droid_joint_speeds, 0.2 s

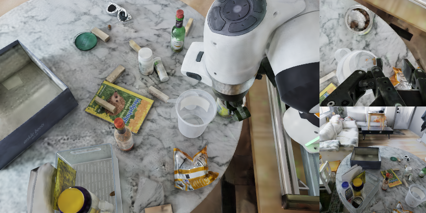R joints 9 -34 6 -156 -2 111 -11, 286 59 237, -20 -14 -97, -42 91 -4, 34. Camera 428 365 816, 3 -45 -89, -100 -7 0

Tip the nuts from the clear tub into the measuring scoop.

[0.08, 0.28, 0.13, 0.11, -0.30, -0.08, -0.29, 0.59]
